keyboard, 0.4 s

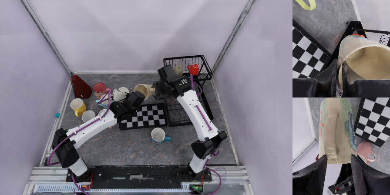R 47 681 466, -16 85 51, 14 53 -84, 42. L -46 753 468, -2 57 82, 39 -76 53, 8. Camera 981, 0 85 53, 100 0 0

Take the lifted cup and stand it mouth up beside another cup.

R> d15 r40 s20 i5 q4 l2 x1 L> a3 f1 s1 x8
